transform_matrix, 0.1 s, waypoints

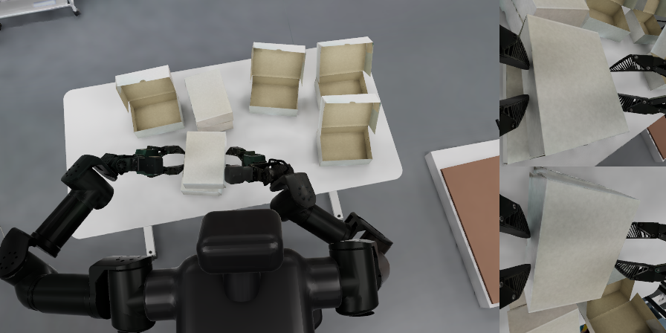R 406 34 120, 45 57 -69, 87 -10 48, 35. L 419 184 119, 24 -66 -71, -92 9 -39, 34. Camera 4 -26 1320, 30 -1 -95, -7 -100 -1
right matrix: -0.209 0.870 0.446 0.406 0.817 -0.096 0.569 0.034 0.538 0.483 -0.691 0.120; gripper: 0.035
left matrix: -0.324 -0.916 0.238 0.419 -0.743 0.091 -0.663 0.184 0.585 -0.392 -0.710 0.119; gripper: 0.034

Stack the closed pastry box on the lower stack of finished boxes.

right matrix: -0.223 0.873 0.434 0.399 0.806 -0.086 0.586 0.063 0.549 0.481 -0.684 0.106; gripper: 0.034
left matrix: -0.334 -0.914 0.230 0.417 -0.729 0.095 -0.678 0.197 0.598 -0.394 -0.698 0.106
